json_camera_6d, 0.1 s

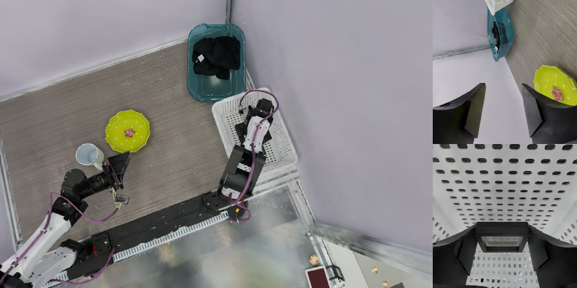R 158 0 1099, -1 22 98, 95 -32 8, 69. L -320 55 930, 82 -39 42, -28 36 89, 55. Camera 1107, 0 -20 -98
{"right": {"position": [0.158, 0.000, 1.099], "rotation": [-0.327, -0.924, 0.200, 0.945, -0.316, 0.082], "gripper": 0.069}, "left": {"position": [-0.320, 0.055, 0.930], "rotation": [0.498, 0.846, -0.188, -0.278, 0.361, 0.890], "gripper": 0.055}}

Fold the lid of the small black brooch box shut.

{"right": {"position": [0.158, 0.007, 1.108], "rotation": [-0.322, -0.924, 0.208, 0.947, -0.312, 0.077], "gripper": 0.059}, "left": {"position": [-0.320, 0.055, 0.930], "rotation": [0.498, 0.846, -0.188, -0.278, 0.361, 0.890], "gripper": 0.055}}
